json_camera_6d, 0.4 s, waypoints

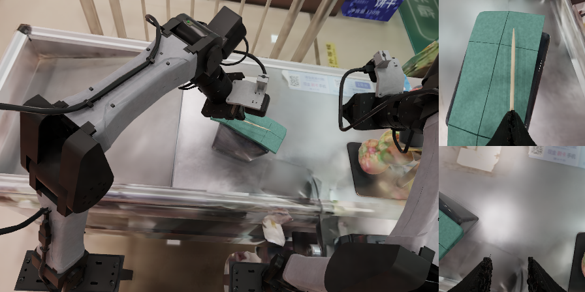R 275 -73 572, -22 -13 97, 97 -8 21, 29. L 45 -67 618, 46 46 76, -33 88 -33, 1. Camera 708, 14 -43 -89
{"right": {"position": [0.275, -0.073, 0.572], "rotation": [-0.049, -0.989, -0.140, 0.975, -0.077, 0.209], "gripper": 0.029}, "left": {"position": [0.045, -0.067, 0.618], "rotation": [0.820, 0.100, -0.563, -0.333, 0.884, -0.329], "gripper": 0.001}}

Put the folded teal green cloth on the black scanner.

{"right": {"position": [0.276, -0.073, 0.572], "rotation": [-0.044, -0.989, -0.140, 0.976, -0.072, 0.204], "gripper": 0.030}, "left": {"position": [0.064, -0.066, 0.632], "rotation": [0.829, 0.114, -0.547, -0.331, 0.889, -0.317], "gripper": 0.000}}
